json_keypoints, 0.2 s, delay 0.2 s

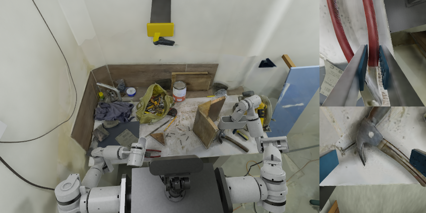R 403 -423 92, -2 1 -100, -2 -100 0, 94. L 298 155 53, 18 1 -98, -94 28 -17, 14. Camera -103 48 1203, 56 -2 -83, -7 -100 -2
{"right": {"points": [405.9, -423.9, 211.7, 404.1, -366.3, 92.0, 402.3, -480.3, 91.4]}, "left": {"points": [275.8, 153.5, 171.3, 281.7, 159.3, 50.4, 313.8, 149.7, 56.3]}}

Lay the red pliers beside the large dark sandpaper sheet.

{"right": {"points": [405.9, -421.8, 211.7, 404.2, -364.1, 92.0, 402.4, -478.1, 91.4]}, "left": {"points": [276.0, 152.2, 150.0, 288.7, 156.0, 30.4, 307.5, 150.4, 33.9]}}
